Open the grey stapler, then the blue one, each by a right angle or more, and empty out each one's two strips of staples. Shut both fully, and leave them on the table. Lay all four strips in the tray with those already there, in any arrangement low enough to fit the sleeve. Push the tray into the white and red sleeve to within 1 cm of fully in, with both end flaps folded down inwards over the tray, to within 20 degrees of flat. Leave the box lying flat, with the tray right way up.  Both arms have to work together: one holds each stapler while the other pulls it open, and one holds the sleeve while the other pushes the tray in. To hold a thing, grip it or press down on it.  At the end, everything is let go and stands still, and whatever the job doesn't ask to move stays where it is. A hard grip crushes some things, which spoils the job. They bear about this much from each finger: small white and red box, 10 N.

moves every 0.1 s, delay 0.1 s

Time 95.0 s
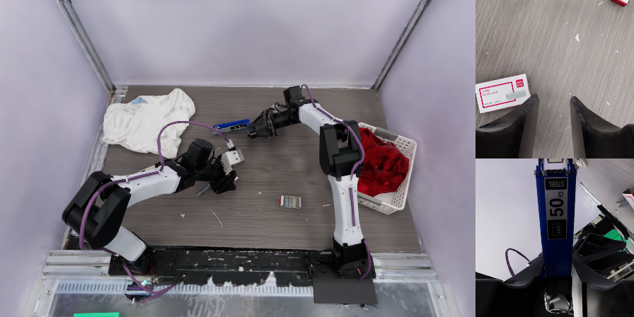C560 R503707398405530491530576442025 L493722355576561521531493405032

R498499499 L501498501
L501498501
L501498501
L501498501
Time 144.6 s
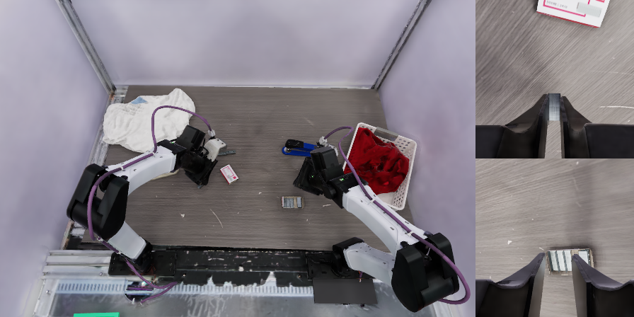C560 R546718356479578558590539480029 L469726360540590520571483431011

R469483529505510548500 L547477519473483463500
R469481530505510548500 L549471524475482461500
R470477531506510548500 L549467527476482460500
R470473532507510549500 L549465531477481460500
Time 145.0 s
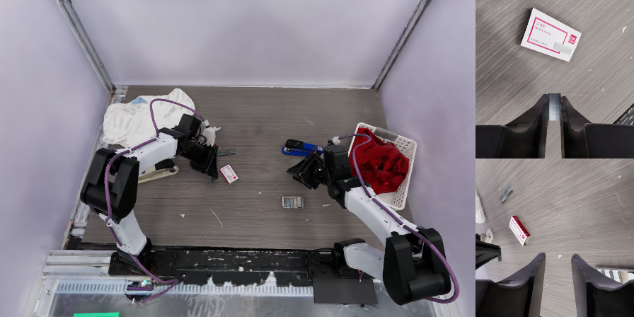C560 R539715365457561566558575469029 L480724365564577506572444459011

R471469532509511549500 L549462535478481459500
R471467531509511548500 L550460536479482459500
R471463531510512546500 L550458537480482459500
R467463525511508536500 L548458536480483459500
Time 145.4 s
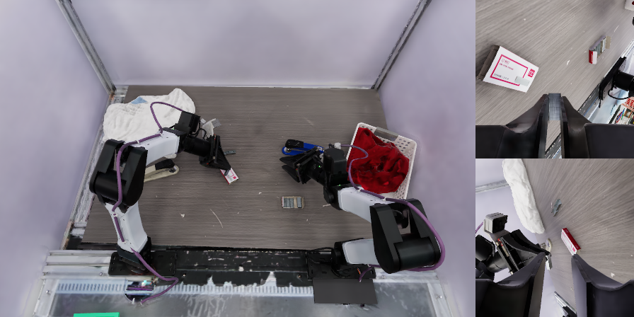C560 R534713374448543574523590464029 L490719371581559506559420487011

R463465518511505526500 L545460533479483459500
R474470510510503516500 L543462531479484460500
R487476507509503510500 L545460527481485461500
R497481507508503506500 L549461517489490469500
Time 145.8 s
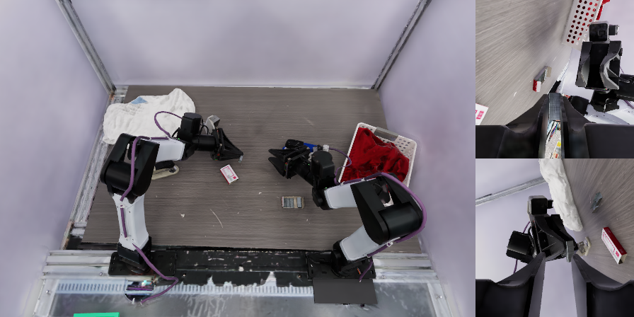C560 R524708378443527577500594467029 L501715380593534516531407518011

R499486505506502504500 L550463509495494476500
R498491503505501502500 L536469506500496484500
R498493502504500502500 L520474507503497489500
R497494501504500501500 L508480511505498492500
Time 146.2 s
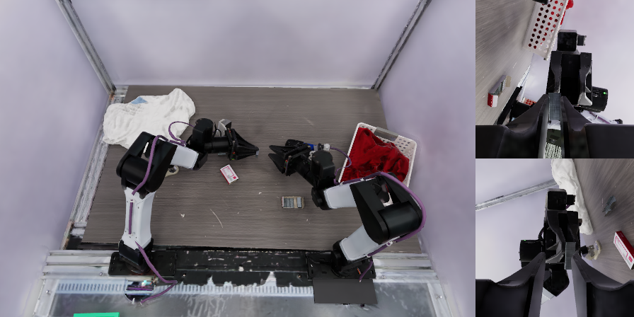C560 R524706379444523580496595470029 L514710380596519518513406531011

R497496500503499501500 L504483510506498493500
R498497499 L504486509506499494500
L504487509506500495500
L504489507506500496500
